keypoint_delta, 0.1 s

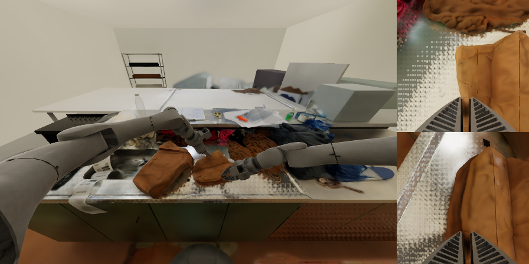R 156 606 427, -49 82 29, -30 -47 83, 8. L 66 537 551, 45 85 27, 42 7 -90, 8. Base. Camera 661, 0 54 84, 100 0 0

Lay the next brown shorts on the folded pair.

R500505492493492512498498498 L507496472498497509507497495 B500500500
